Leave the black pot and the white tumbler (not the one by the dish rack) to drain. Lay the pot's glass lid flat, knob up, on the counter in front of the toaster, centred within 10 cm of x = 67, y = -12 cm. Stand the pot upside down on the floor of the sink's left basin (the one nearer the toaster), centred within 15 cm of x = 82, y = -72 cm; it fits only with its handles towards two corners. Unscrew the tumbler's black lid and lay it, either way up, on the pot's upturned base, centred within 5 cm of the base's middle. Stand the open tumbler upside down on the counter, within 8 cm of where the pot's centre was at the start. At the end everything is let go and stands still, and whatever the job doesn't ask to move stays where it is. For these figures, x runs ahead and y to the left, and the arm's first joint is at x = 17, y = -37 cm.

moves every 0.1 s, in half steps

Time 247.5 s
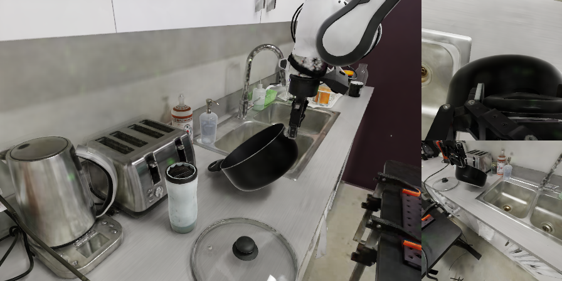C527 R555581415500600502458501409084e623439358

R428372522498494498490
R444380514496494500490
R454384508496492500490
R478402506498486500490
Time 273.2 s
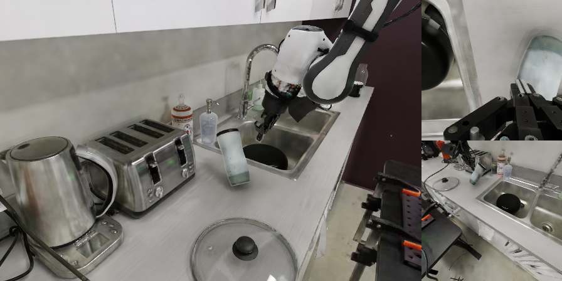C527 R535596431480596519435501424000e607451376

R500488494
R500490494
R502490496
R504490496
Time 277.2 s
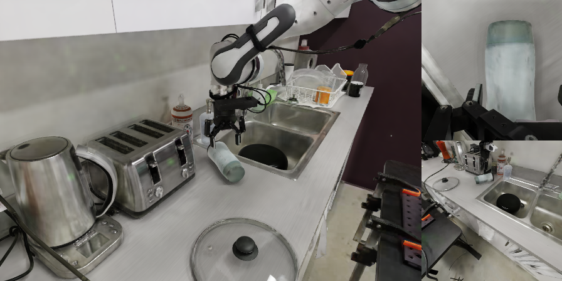C527 R510612444508597477406500466087e587487396

R506498500
R506498498
R504498498
R504498496
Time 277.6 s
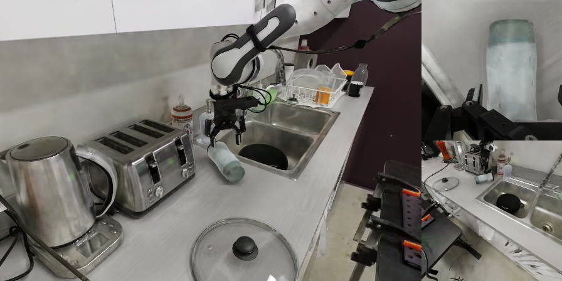C527 R511612444509597478406500465087e588487396

R504498496
R500514506
R496530516500498500500
R492550524
R488568532500496500500
R486574526
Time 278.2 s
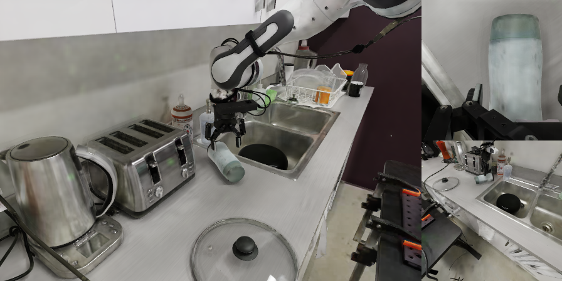C527 R511617446509597477406501465087e587491397

R488574520
R490570512
R490564508
R488558506502494504500
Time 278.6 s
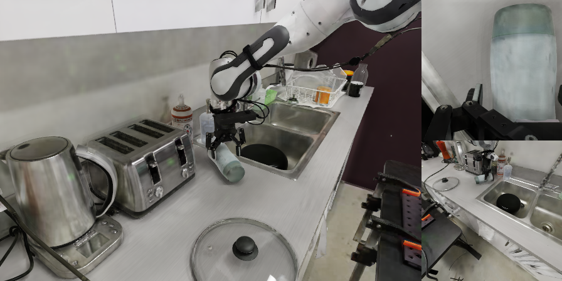C527 R512625445511596476406502465087e586498399

R486554506504494506500
R484540510506494506500
R482528512506496506500
R484518512506496504500
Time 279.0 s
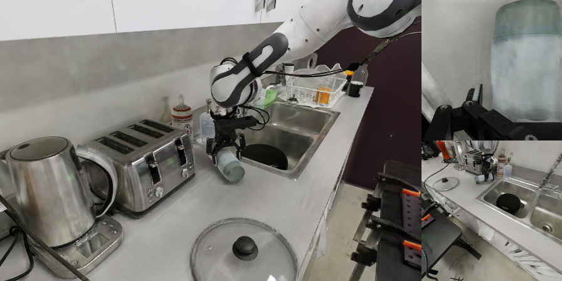C527 R513630444511596476406501465087e585500399

R484514510504496504500
R484512510504496504500
R486514510504496504500
R486514510504496504500
R486514510504496504500
R486514510504496504460
R486514508504496504460
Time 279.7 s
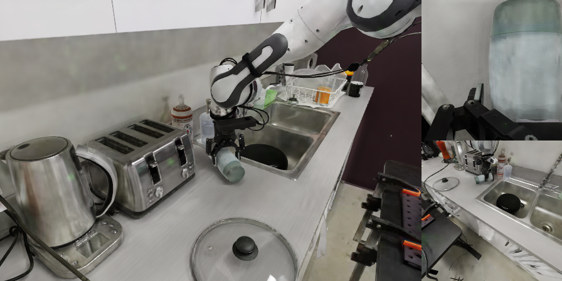C527 R512630445510597476406501465080e585501399

R490512508504496504460
R496508506502498502460
R498508506502498502460
R498508506502500502460
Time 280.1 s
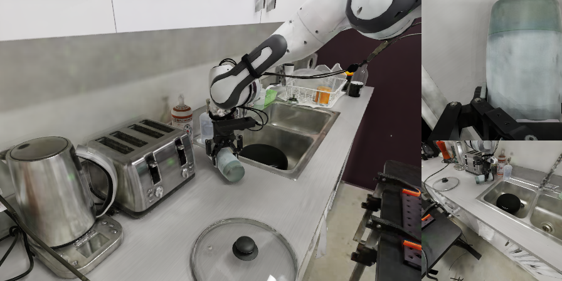C527 R511630445509597477407500463075e585501399

R498508504
R500508504
R500508502
R500508502
R500508502
R502508502
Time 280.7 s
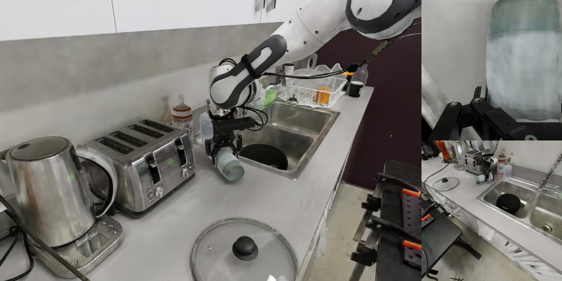C527 R511630446509597478407500463075e584501399

R502508500
R502508500
R502508500
R502488500
R502470500
R510452496508504498490
R520434490512506496490
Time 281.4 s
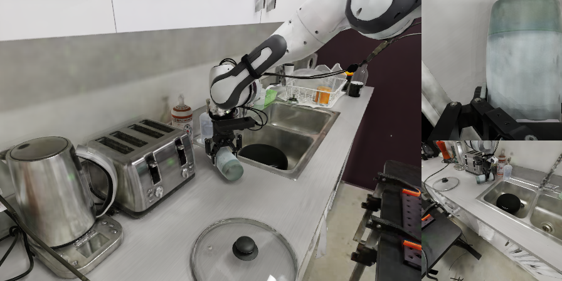C527 R510630447508598480407500464075e584500398

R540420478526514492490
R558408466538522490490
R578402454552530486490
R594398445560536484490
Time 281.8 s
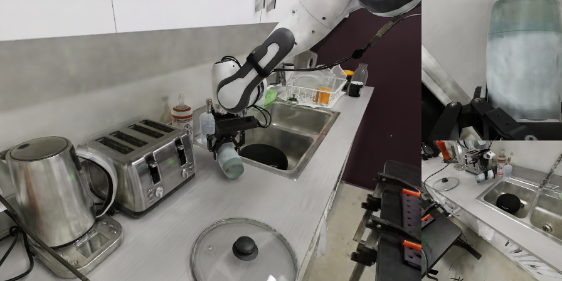C527 R513625448508600500404508474075e582489390

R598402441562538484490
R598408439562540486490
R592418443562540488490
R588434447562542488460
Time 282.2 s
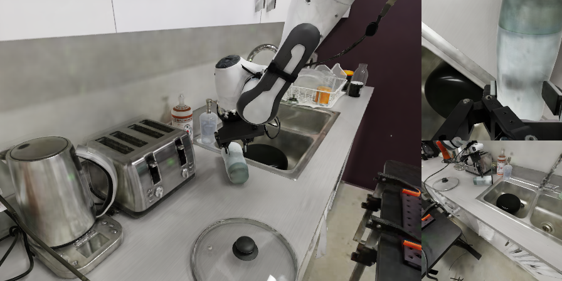C527 R520615445516595528402519493057e578476374

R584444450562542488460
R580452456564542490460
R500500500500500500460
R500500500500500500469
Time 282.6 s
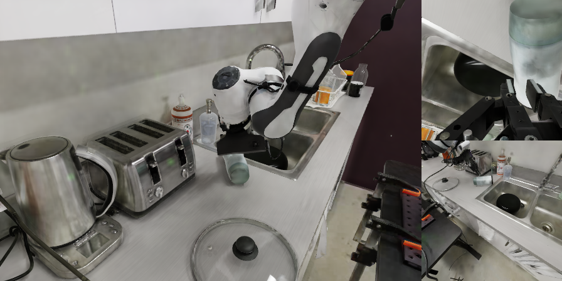C527 R524609439524583551403521512016e573473354

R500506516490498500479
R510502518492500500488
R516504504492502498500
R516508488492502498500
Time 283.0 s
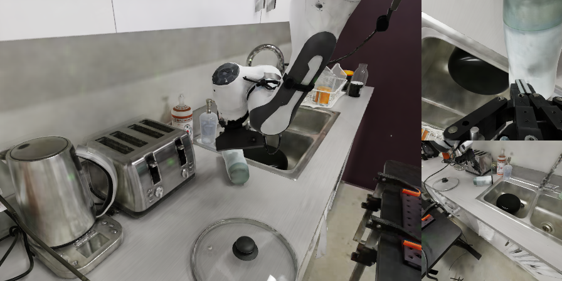C527 R523609444522583551403520511000e573474357

R516510482492502498500e506494506
R516510482492502498500e506494504
R518506486494502498500
R516504490496504498500
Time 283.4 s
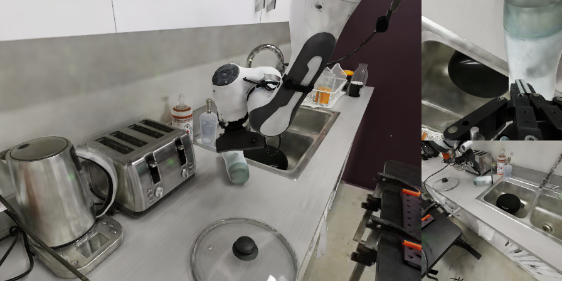C527 R523610442523584549403520510000e573474357

R514500492
R510496494
R506494494
R504492496
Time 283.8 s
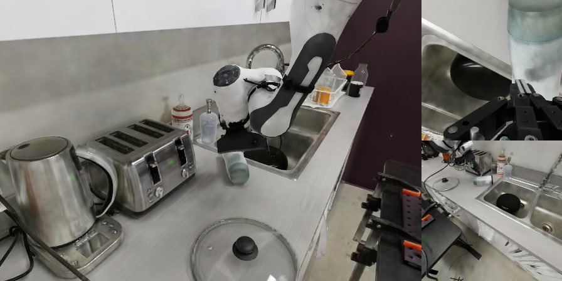C527 R524611442523585548403521511000e573474357

R504492496
R504492496
R504494496
R502496498
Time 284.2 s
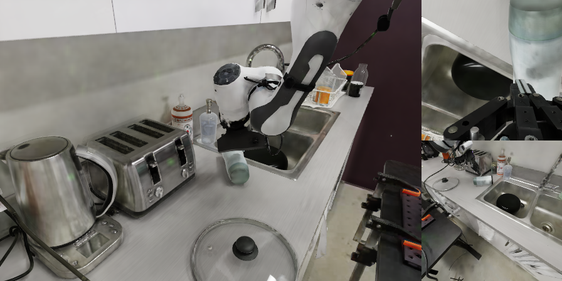C527 R525610442524585548403521512000e573473357

hold
hold
hold
hold
R496504500486496504540
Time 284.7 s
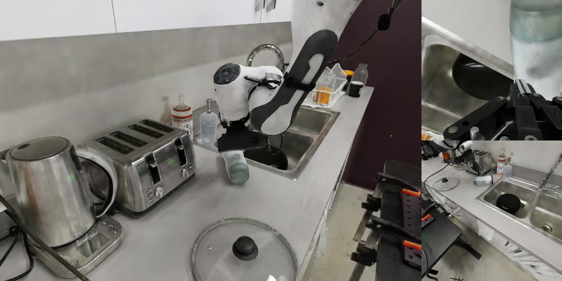C527 R525610441524585548403521512000e574473357

R492506502470494508540
R486508506450492514540
R482504516438492520540
R478498526432492524540
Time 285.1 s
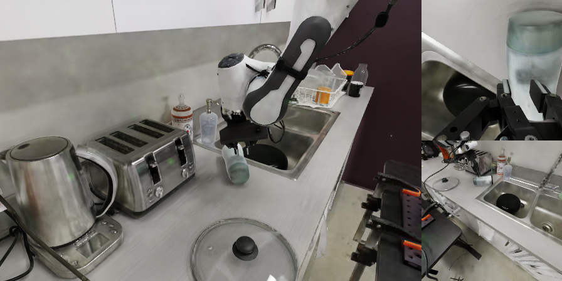C527 R524612439518595525402518503034e580471369

R476498528432492524540
R472502524432492524540
R468510518434492524539
R468518516446494520530
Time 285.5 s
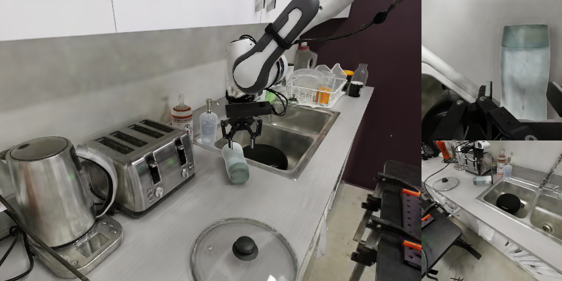C527 R523609440507599491400507494071e590471386

R468526518458496516521
R474532518474498510512
R476532516486500506500
R482528516494502502500
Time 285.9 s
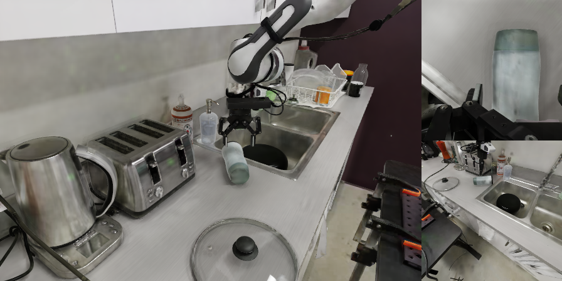C527 R521610440503597477400501491087e592476393

R486524516
R490520520
R494518520
R498514516
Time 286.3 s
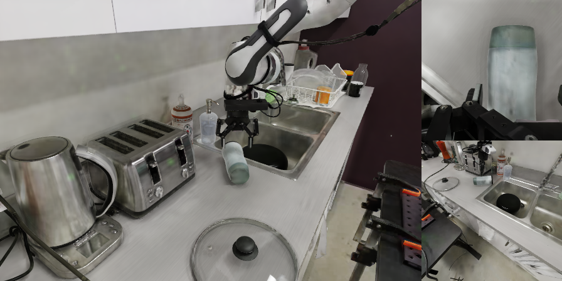C527 R519612441502597476400500491087e592478394

R500508510
R500502504
hold
R500494498
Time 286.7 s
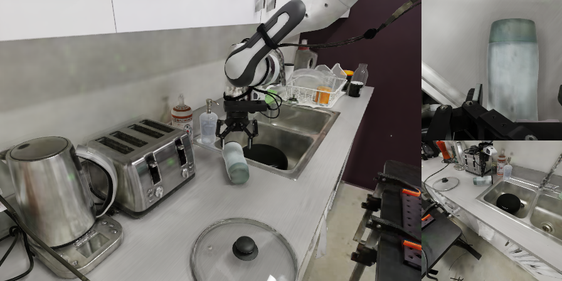C527 R519613443502597476400500492087e591480395

R502496496
R502496496
R502496496
R504496496
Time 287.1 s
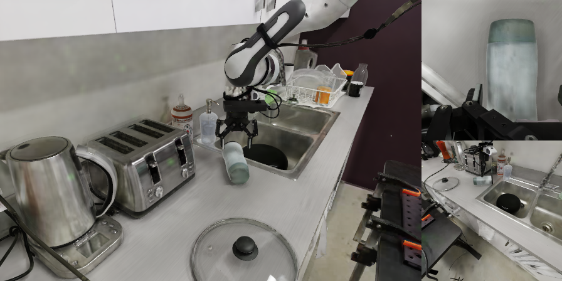C527 R519613443502597476400500492087e591480395

R504496496
R504496496
R504496496
R504516512502498500500
R504534526502496500500
R504554530
R502570534502494500500
R498582528502494502500
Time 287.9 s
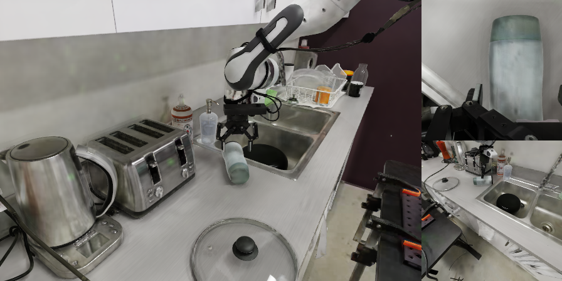C527 R520616443503597475400501493087e591482396

R496584522502492502500
R494580518504492502500
R492572516506494504500
R492554518506494504500
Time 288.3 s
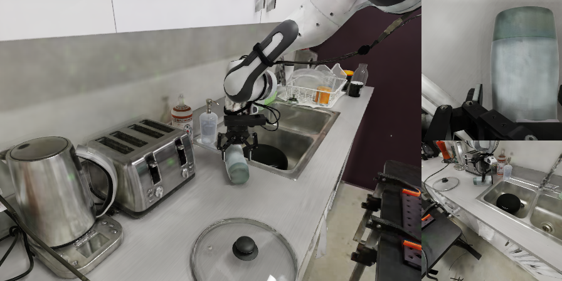C527 R521626442503596473400502493087e589489398

R492536518506494504500
R492524520506494504500
R492518520508494504500
R492516520508494504500
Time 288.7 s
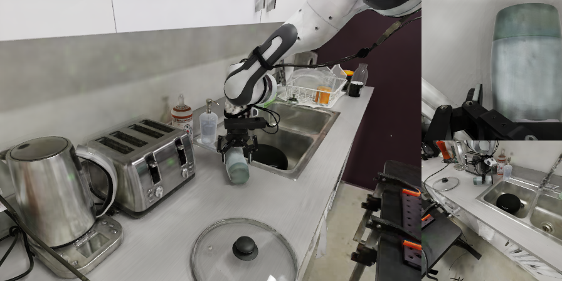C527 R521628442503596473400501493087e589490398

R492516518506492504500
R494516518506492504500
R494516516506494504500
R494516516506494502500
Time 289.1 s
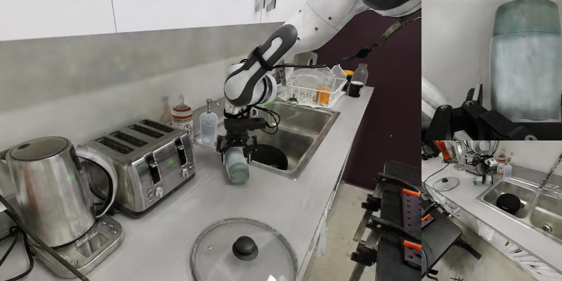C527 R520628443503597474400500491087e589490398

R496514512
R498510508
R498504506
hold
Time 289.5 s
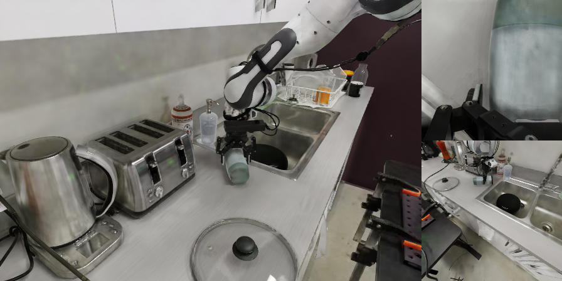C527 R520630444502597476401500489087e588492399

hold
hold
hold
R504500498
